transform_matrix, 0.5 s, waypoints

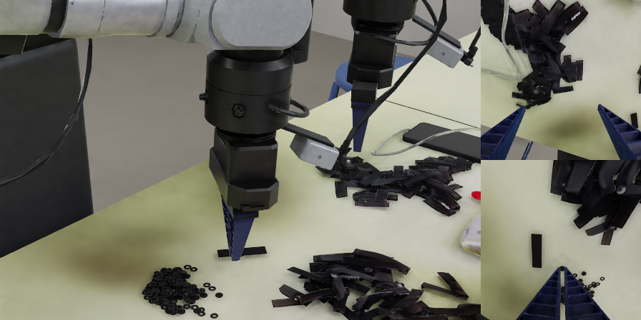R 324 18 32, 0 0 -100, 83 -55 0, 7. L 314 276 94, 0 0 -100, 49 -87 0, 103. Camera 829 -537 525, -60 66 -45, 74 67 0
right matrix: 0.553 0.833 0.000 0.324 0.833 -0.553 0.002 0.018 0.001 -0.001 -1.000 0.032; gripper: 0.007
left matrix: 0.871 0.492 -0.001 0.314 0.492 -0.871 0.001 0.276 0.000 -0.002 -1.000 0.094; gripper: 0.103

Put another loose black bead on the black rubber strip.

right matrix: 0.575 0.818 0.006 0.316 0.818 -0.575 0.001 0.039 0.004 0.005 -1.000 0.031; gripper: 0.005
left matrix: 0.871 0.491 -0.001 0.314 0.491 -0.871 0.002 0.276 0.000 -0.002 -1.000 0.094
